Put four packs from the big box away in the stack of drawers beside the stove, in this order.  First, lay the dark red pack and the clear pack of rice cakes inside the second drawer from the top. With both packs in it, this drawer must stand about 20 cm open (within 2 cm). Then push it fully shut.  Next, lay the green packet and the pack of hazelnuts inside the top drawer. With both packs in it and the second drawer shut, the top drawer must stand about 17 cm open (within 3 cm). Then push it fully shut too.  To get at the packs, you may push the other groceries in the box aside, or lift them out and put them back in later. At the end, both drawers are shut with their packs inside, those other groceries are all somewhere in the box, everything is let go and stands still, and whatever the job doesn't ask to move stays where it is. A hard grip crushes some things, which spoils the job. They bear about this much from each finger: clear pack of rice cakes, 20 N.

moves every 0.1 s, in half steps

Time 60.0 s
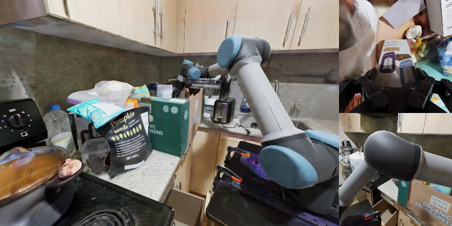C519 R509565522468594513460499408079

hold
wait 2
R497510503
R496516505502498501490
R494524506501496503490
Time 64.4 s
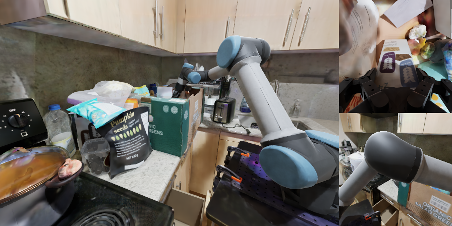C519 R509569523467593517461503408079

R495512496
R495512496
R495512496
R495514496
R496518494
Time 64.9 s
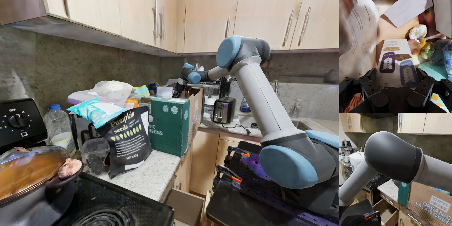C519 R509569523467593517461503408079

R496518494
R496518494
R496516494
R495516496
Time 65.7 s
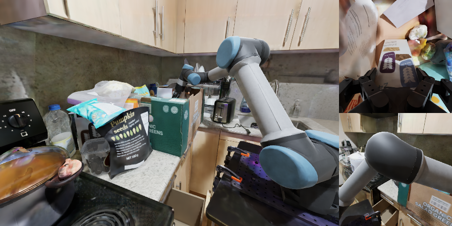C519 R508571523467593517461503408079

R497516497
R498518495
R498518495
R498518495
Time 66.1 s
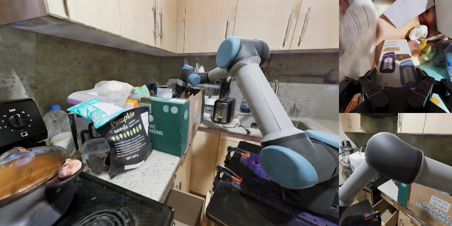C519 R508572523467593517461503408079

R497518497
R497518497
R497518497
R497518497
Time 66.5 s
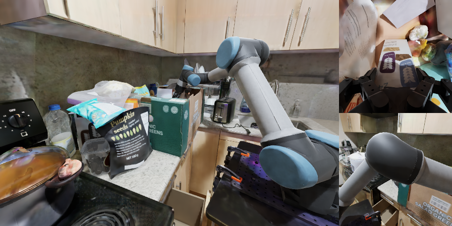C519 R508573523467593517461503408079

R497518497
R500500500500500500490
hold
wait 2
R500500500500500500514
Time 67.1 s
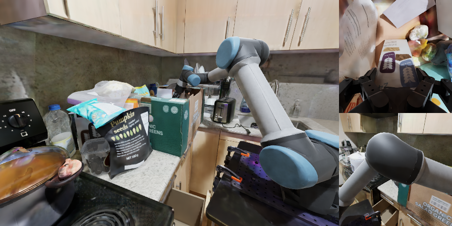C519 R508573523467593517461503408079

R500500500500500500506
R500500500500500500506
R500500500500500500506
R500500500500500500506
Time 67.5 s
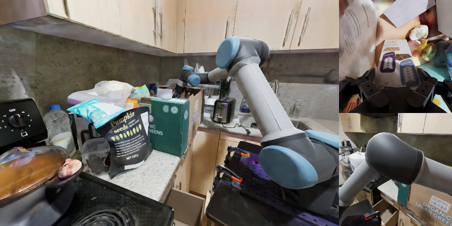C519 R508573523467593517461503408085

hold
hold
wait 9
R516498491496500492500
R533494484494500487500
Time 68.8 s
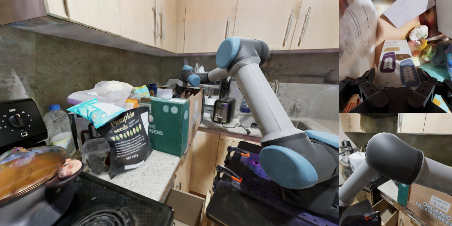C519 R509573523468593517461503408085

R548490476492500480500
R558484473489500477500
R555486462488506473492
R549490451487512470492
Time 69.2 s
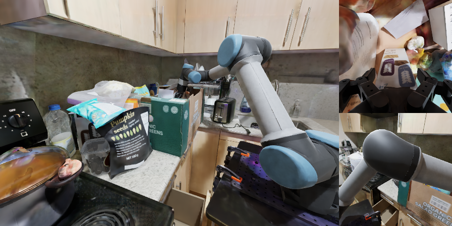C519 R515572520476596513461503408085

R532498437486526468476
R516504423486536466476
R504514415485542463466
R495520411485548463468
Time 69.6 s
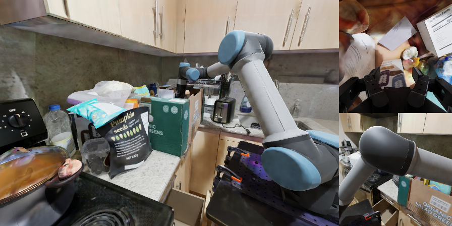C519 R518572512492599509449504414063

R485542421488544460460
R477560433491540459463
R468578451493536458460
R464594464496530456461
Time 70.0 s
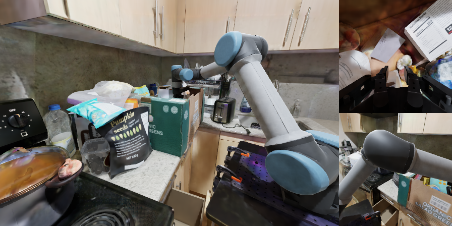C519 R516578504509599505436510424029

R464600477497524465467
R467600486497518472476
R472598495498510480487
R479594499498506489494
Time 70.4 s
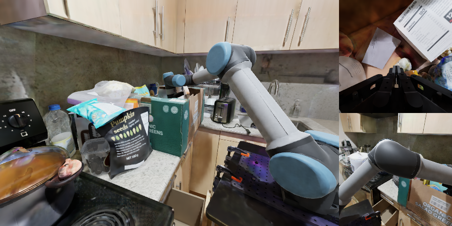C519 R512588502522597503431518430002

R485572501498502493500
R500500500500500500500
R500500500
R502490494
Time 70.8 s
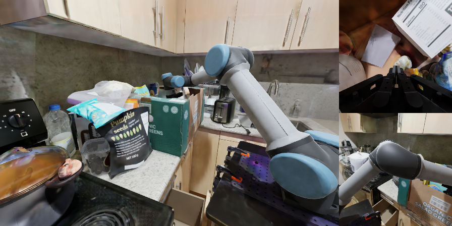C519 R511589503522597504431519430001

R505482493
R505482493
R504486495
R503490499
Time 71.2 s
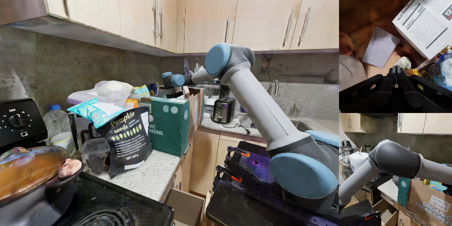C519 R512587502523597503431519430001

R501494498
R500496500
hold
hold
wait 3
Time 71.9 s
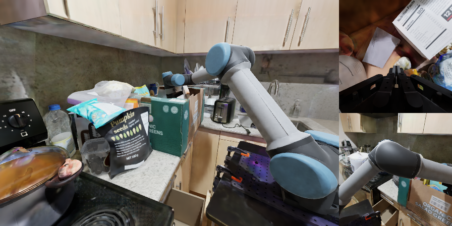C519 R512587502523597503431518430001

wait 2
R500502500
R501504498501500498499
R499506497501500496499
R499508497
R497508497504500495499
R496512494
R494514494502500494499
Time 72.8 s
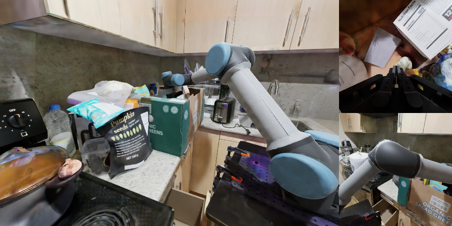C519 R512586503524597505431520430001

R494514492
R496516492
R496518492
R496518494499500496499
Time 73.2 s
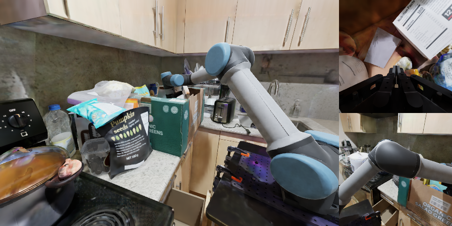C519 R512587502525597505431522431001

R496520494
R494522494
R494522494
R494522494501500496499
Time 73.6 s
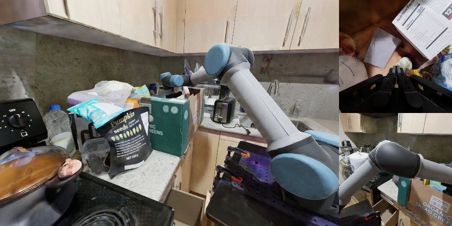C519 R512588502526596506431523431001

R496520494
R496520494
R496522494
R496522492
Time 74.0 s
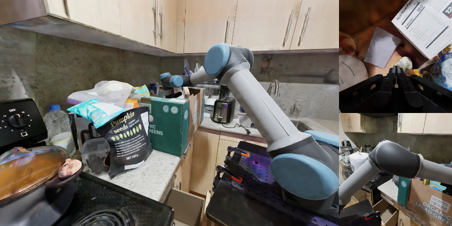C519 R511588502527596507431524431001

R496524492
R498524493
R498526493
R498526495
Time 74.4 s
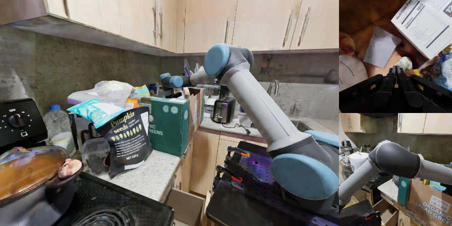C519 R511589502527596507431524431001

R498524495
R498524495
R498524493
R498524493
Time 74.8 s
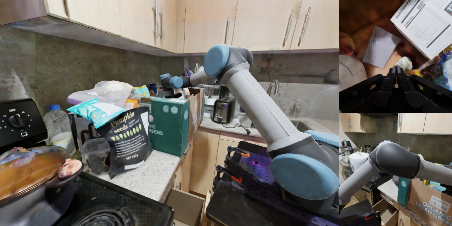C519 R511590502527596507431524431001

R498526493
R498526493
R498526495
R498526495
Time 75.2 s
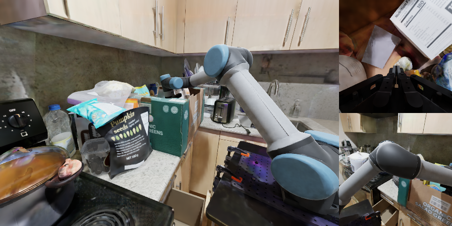C519 R511591502527596507431524431001

R498524495
R498524495
R498524493
R498524493
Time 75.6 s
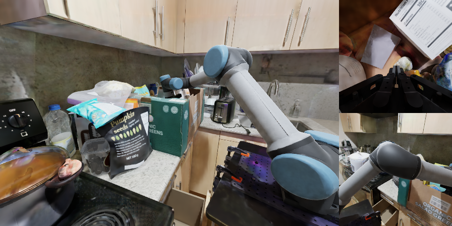C519 R511592503527596507431524431001

R498524493
R498526493
R498526493
R498526495
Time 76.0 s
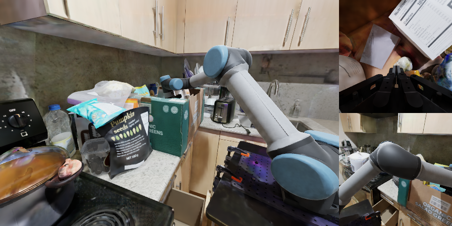C519 R511592503527596507431524431001

R498524495
R498524495
R498524493
R498524493
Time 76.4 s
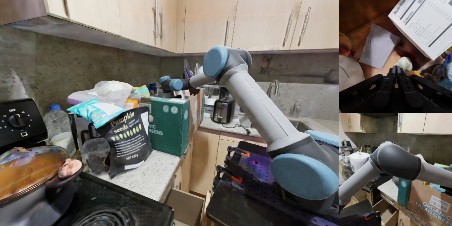C519 R511593503527596507431524431001

R498524493
R498524493
R498526495
R498526495
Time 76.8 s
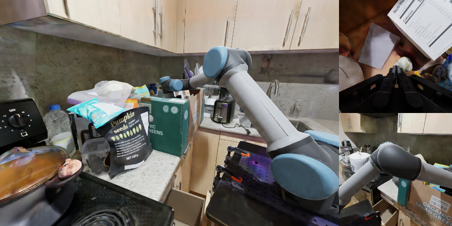C519 R511594503527596507431524431001

R498524495
R498524493
R498524493
R498524493
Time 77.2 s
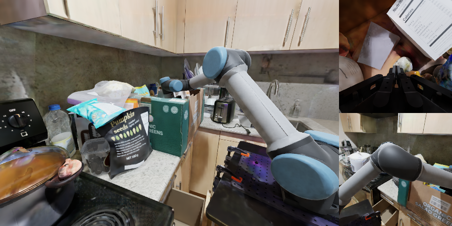C519 R511595503527596507431524431001

R498524493
R498526493
R498526493
R498526493
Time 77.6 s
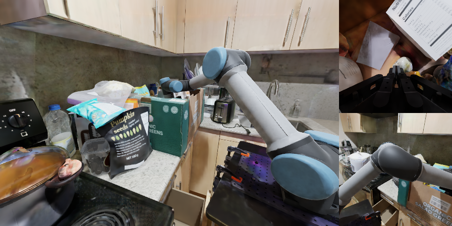C519 R511596503527596507431524431001

R498524493
R498524493
R498524493
R498524493
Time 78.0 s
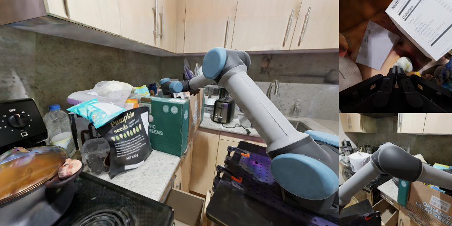C519 R511597503527596507431524431001

R498526493
R498526493
R498526493
R498526493
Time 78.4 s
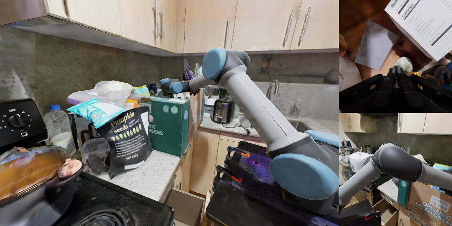C519 R511598503527596507431524431001

R498524493
R498522493
R498520493
R498520493
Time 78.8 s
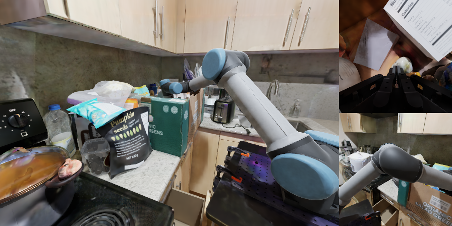C519 R511599503527596507431524431001

R498518493
R499514496
R499508497
hold
